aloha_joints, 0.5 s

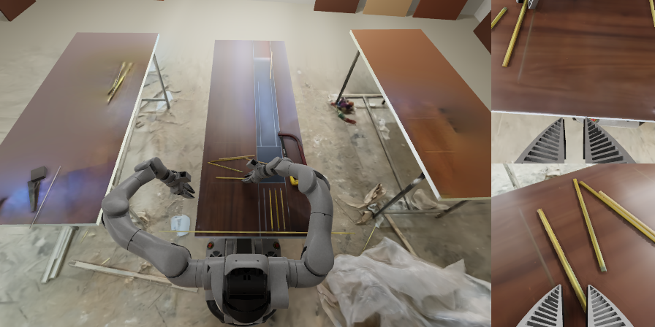R joints 16 -14 -150 -65 106 -6 24, 653 -4 20, 27 50 -82, 88 -47 -1, 31. L joints -24 66 134 -84 -41 3 -59, 508 299 77, 3 -42 -91, -100 -8 1, 25. Camera -179 18 1380, 57 -1 -82, 0 -100 2
[-0.412, 1.148, 2.340, -1.463, -0.715, 0.050, -1.035, 0.21, 0.275, -0.245, -2.618, -1.141, 1.858, -0.108, 0.421, 0.26]

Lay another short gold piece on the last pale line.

[-0.412, 1.148, 2.340, -1.463, -0.715, 0.050, -1.035, 0.22, 0.302, -0.153, -2.664, -1.064, 1.763, -0.166, 0.585, 0.22]
